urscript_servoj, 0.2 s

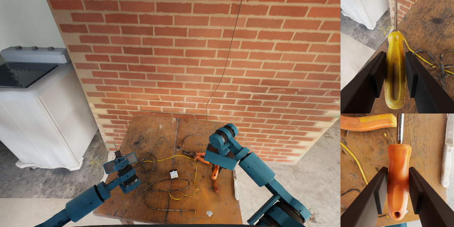R joints 134 -99 54 64 18 -103 -118, 502 -242 87, 3 -1 -100, -42 -91 0, 24. L joints -101 -95 144 -87 32 92 -79, 545 259 91, 55 29 -78, 46 -89 0, 23. Torso joints 317. Base. Camera 60 -2 847, 76 0 -65, -1 -100 0
servoj([2.3413, -1.7242, 0.9394, 1.1103, 0.3116, -1.8030, -2.0587]) # right
rq_move(170) # right
servoj([-1.7680, -1.6608, 2.5200, -1.5219, 0.5589, 1.6048, -1.3849]) # left
rq_move(174) # left
set_torso([0.317])
set_base([0.000, 0.000, 0.0000])

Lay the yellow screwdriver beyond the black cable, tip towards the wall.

servoj([2.3882, -1.7941, 0.9263, 1.0723, 0.2902, -1.8291, -1.9747]) # right
rq_move(255) # right
servoj([-1.8208, -1.6432, 2.5151, -1.5504, 0.4928, 1.5972, -1.2976]) # left
rq_move(254) # left
set_base([0.000, 0.000, 0.0001])
